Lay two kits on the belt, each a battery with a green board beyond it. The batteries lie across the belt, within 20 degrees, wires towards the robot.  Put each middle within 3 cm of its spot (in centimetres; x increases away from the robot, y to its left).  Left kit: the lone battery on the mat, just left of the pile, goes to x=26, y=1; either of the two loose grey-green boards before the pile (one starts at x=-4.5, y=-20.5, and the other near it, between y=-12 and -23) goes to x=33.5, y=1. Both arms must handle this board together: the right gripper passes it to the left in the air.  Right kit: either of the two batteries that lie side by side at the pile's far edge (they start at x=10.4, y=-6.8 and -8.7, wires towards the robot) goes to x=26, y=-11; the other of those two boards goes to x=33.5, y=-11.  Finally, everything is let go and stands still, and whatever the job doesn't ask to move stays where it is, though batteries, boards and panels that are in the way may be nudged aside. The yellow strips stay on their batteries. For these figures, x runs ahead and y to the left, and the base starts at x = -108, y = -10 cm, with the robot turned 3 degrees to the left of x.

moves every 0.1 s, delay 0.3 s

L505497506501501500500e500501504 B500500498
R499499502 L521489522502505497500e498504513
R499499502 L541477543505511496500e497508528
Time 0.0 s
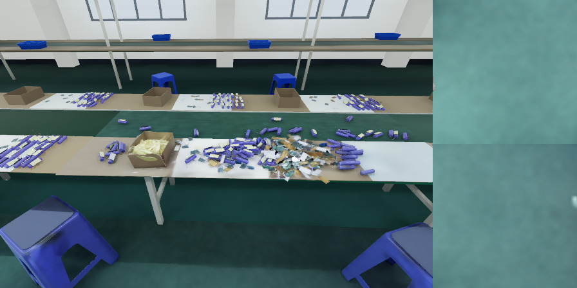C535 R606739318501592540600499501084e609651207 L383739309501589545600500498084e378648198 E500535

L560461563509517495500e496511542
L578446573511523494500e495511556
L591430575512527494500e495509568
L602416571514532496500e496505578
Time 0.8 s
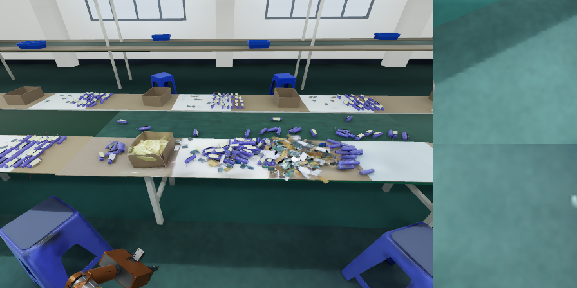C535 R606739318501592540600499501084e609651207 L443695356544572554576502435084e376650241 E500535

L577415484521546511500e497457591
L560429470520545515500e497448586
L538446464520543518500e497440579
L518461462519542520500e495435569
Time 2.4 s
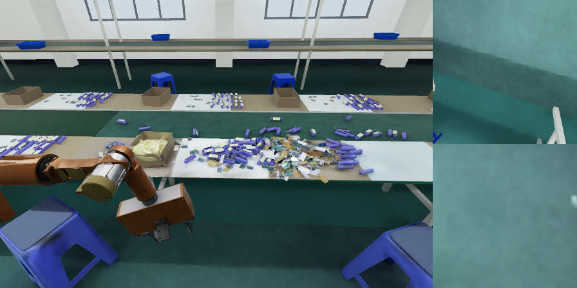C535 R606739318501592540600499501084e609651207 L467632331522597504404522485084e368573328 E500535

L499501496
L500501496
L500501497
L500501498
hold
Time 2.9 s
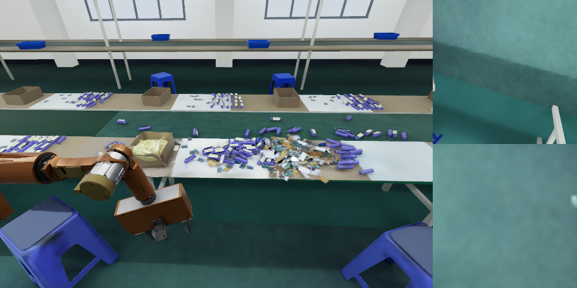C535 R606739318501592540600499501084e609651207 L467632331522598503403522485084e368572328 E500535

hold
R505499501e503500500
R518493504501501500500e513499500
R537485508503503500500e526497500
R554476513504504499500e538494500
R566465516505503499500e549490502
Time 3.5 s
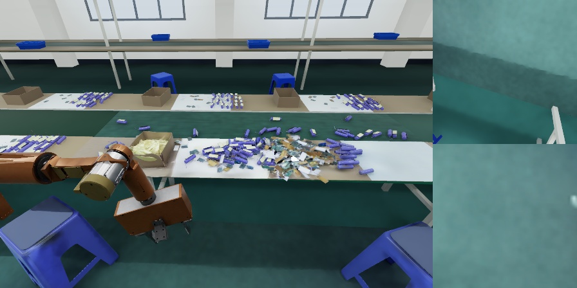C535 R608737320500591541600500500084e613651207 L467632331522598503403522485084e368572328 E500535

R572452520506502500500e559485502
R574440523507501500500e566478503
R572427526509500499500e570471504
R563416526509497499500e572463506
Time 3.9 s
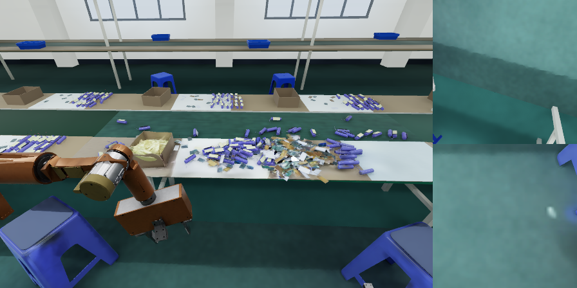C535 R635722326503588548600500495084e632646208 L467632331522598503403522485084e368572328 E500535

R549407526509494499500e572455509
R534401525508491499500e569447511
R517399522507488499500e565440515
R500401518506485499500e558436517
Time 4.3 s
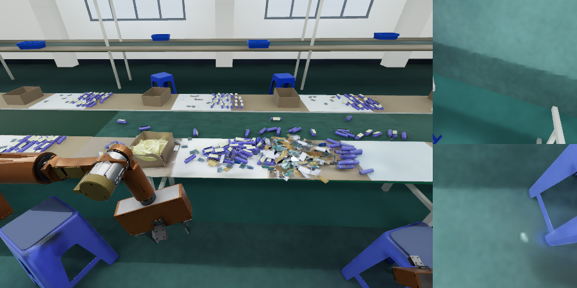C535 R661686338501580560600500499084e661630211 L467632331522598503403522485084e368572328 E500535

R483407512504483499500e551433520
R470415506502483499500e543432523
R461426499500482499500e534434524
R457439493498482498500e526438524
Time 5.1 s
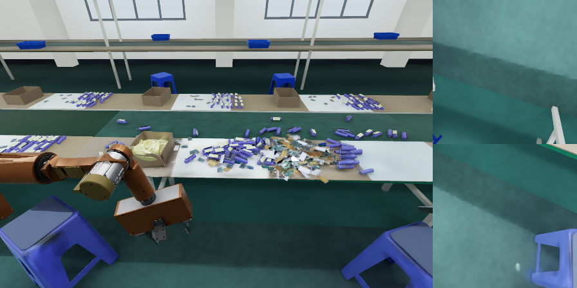C535 R643615343472576558589498545084e698579226 L467632331522598503403522485084e368572328 E500535

R486491493498495499500e502484507
R495497497e501494502
hold
hold
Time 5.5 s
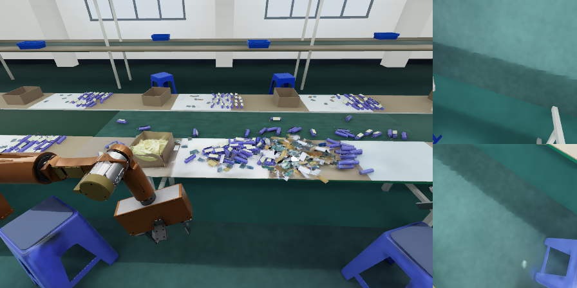C535 R632607339466579550582499557084e702566233 L467632331522598503403522485084e368572328 E500535

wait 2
B505500500
B510501500
B515501500
B518502500
B519502500
B519502499
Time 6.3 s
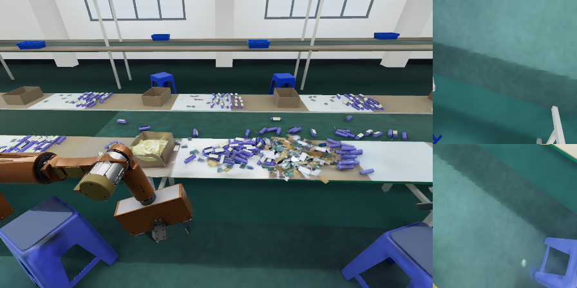C535 R632607340466579550582499558084e702565234 L467632332522598503403522485084e368572329 E500535

B519502499
B519502500
B519503500
B519503499
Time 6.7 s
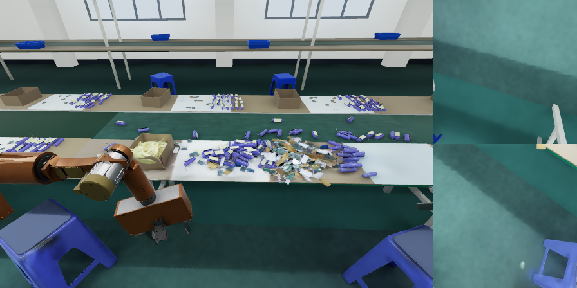C535 R634603341465579550581499558084e705561236 L469628331521598503404522484084e371568328 E500535

B519503499
B519502499
B519502499
B519502499
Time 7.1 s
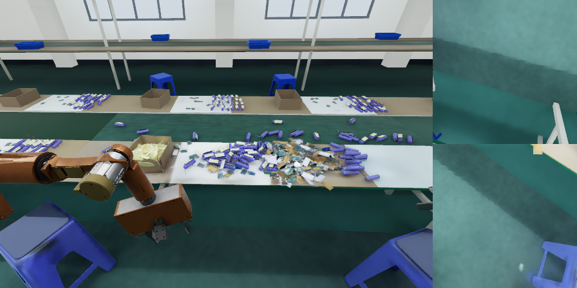C535 R634605341465579550581499558084e705563237 L469630332521598503404522484084e370570327 E500535

B519503500
B518503500
B518503499
B518502499
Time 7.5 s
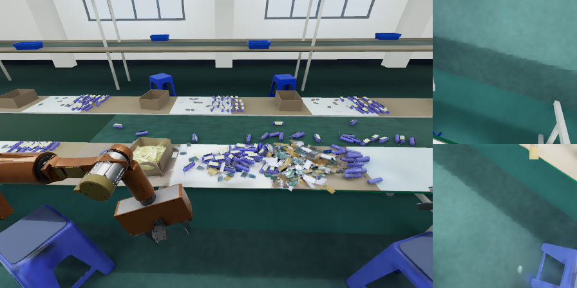C535 R634606341465579550581499559084e706565237 L469632331521598503404522484084e371571327 E500535

B519502499
B519502499
B519503500
B519503500
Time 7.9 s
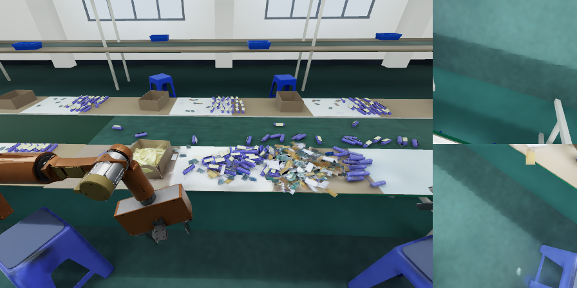C535 R635607340465579550581499558084e706565235 L470632330521598503404522484084e371572326 E500535

B519503499
B519502499
B519502499
B519502499
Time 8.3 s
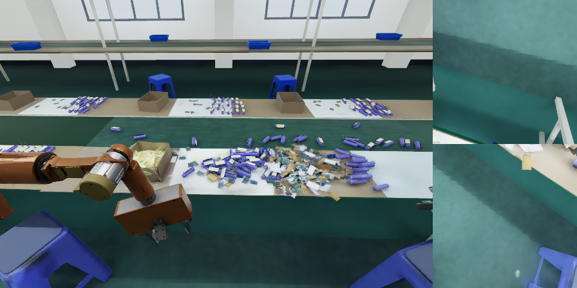C534 R632603336465579550581499558084e703562231 L467629326521598503404522484084e368568322 E500535

B519503499
B518503500
B518503500
B518502499
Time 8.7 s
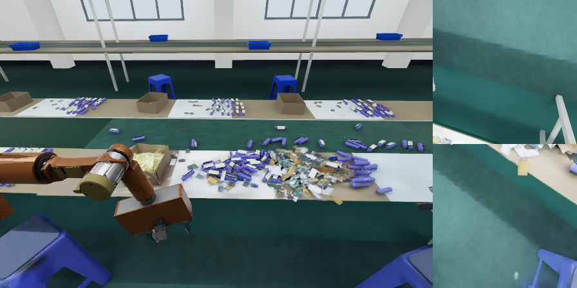C534 R633605339466579550582499557084e703564233 L468631331522598503403522485084e369570328 E500535

B519502499
B519502499
B519503499
B519503500
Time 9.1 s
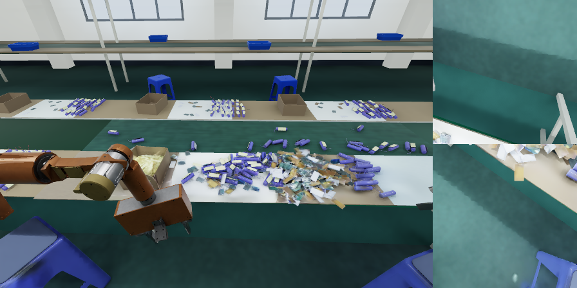C535 R633606341465579549580499559084e705565238 L468632330521598503404522483084e369571324 E500535

B519503500
B519502499
B519502499
B519502499
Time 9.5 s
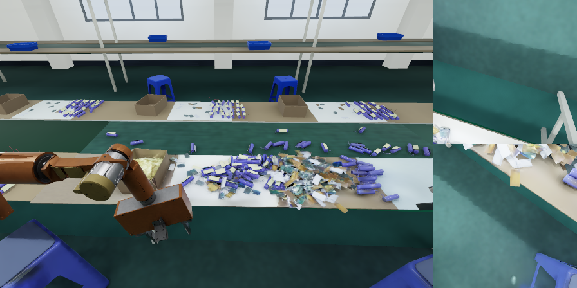C535 R633606342464579549580499560084e706564238 L468631330521598503404522483084e370571324 E500535

B518503499
B518503500
B518503499
B519502499
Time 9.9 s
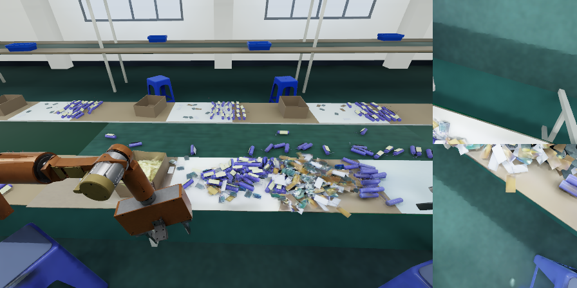C535 R633607342465579550581499558084e704565237 L468632333521598503404522485084e370572329 E500535

B519502499
B519502499
B519503500
B519503500
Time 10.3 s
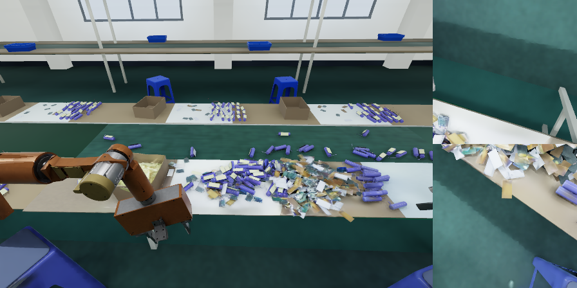C535 R633605340465579550581499559084e704563236 L468630330521598503404522484084e369569326 E500535

B519503499
B519502499
B519502499
B519502500
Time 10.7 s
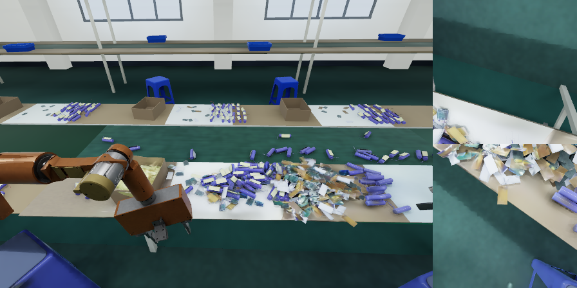C535 R634605343465579550581499558084e705563238 L469630333521598503404522484084e370570329 E500535

B518503499
B518503499
B518503499
B519502499
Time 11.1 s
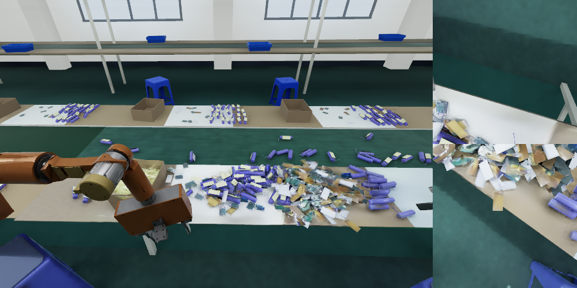C535 R636609339466579550582499557084e705568233 L471635333522598503403522486084e372574330 E500535

B519502499
B519502500
B519503500
B519503499
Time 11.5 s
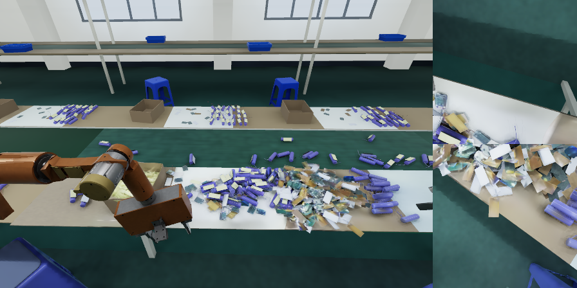C535 R636608345465579550581499558084e707567240 L471634336521598503404522484084e372573332 E500535

B519503499
B519502499
B519502499
B519502499
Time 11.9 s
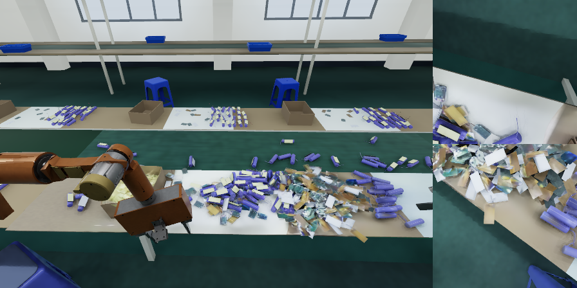C535 R629607340465579550581499558084e700565235 L464632331522598503404522485084e366572327 E500535

B518503499
B518503499
B518503500
B519502500
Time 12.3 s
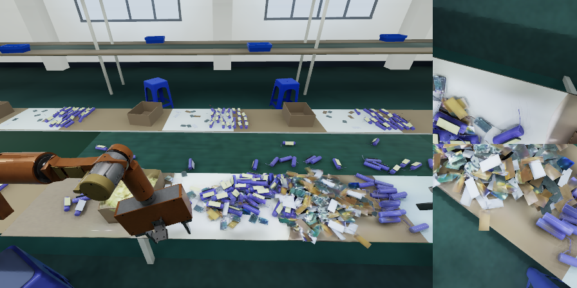C534 R633605341465579550581499558084e704563236 L468630332522598503404522485084e369570329 E500535

B519502499
B519502499
B519503499
B519503499
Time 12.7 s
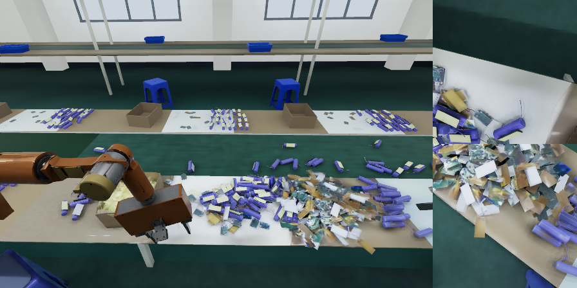C536 R629610342465579550581499558084e700568237 L464635333521598503404522484084e366575329 E500535

B519503500
B519502500
B519502499
B519502499
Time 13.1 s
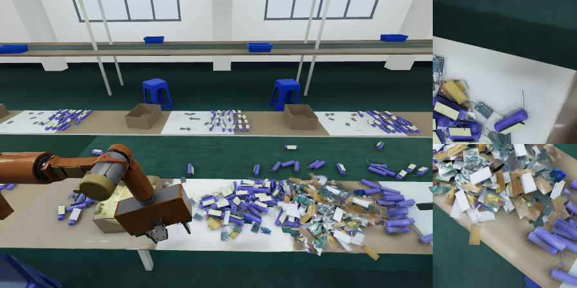C534 R632605338466579551583499556084e701564232 L467631332522598503403522487084e369570330 E500535

B519503499
B518503500
B518503499
B518503499
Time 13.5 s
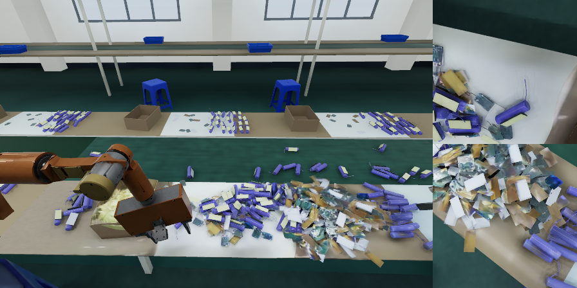C535 R633607338465579550582499558084e703565233 L468632329522598503404522485084e369572326 E500535

B519502500
B519502499
B519502499
B519502500
